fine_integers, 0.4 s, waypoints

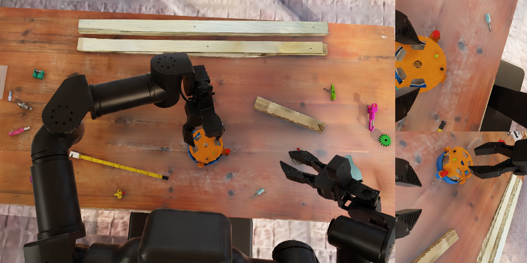R 293 -283 160, 43 59 -68, 75 -66 -10, 36. L 348 -30 111, -35 -12 -93, -34 94 0, 69. Camera 141 -22 1122, 22 2 -97, 7 -100 0
29288,-28296,16015,-23491,-9999,-9617,3620,34843,-2980,11063,4749,-27224,889,6949

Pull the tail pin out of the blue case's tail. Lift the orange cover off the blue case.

30667,-18053,9880,-21134,-13146,-9319,3564,34846,-2974,11060,4733,-27239,863,6934
